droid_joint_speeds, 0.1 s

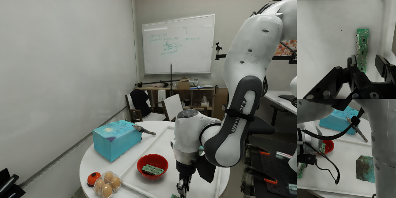R joints 44 33 -9 -130 15 163 25, 431 286 66, 1 0 -100, 1 100 0, 38. Camera 302 740 590, 50 -82 -27, -86 -51 -5

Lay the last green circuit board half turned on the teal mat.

[-0.01, 0.05, 0.01, 0.02, 0.02, 0.03, -0.01, 0.56]
